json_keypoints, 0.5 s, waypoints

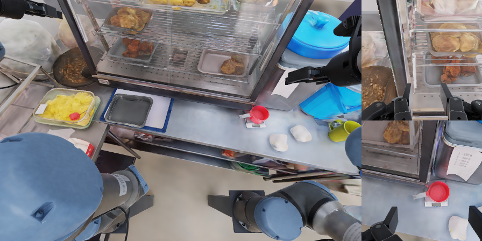R 375 -364 416, 47 -1 -88, 0 -100 1, 87. L 620 434 470, 75 -17 -64, -21 -98 1, 39. Camera 75 2 767, 43 0 -90, 0 -100 0
{"right": {"points": [317.9, -362.6, 521.3, 375.0, -310.7, 414.9, 374.5, -418.1, 416.4]}, "left": {"points": [529.8, 454.3, 547.2, 613.3, 405.6, 470.2, 625.8, 463.2, 469.8]}}

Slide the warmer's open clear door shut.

{"left": {"points": [530.3, 454.2, 546.5, 608.8, 381.8, 469.8, 631.6, 486.9, 469.3]}}
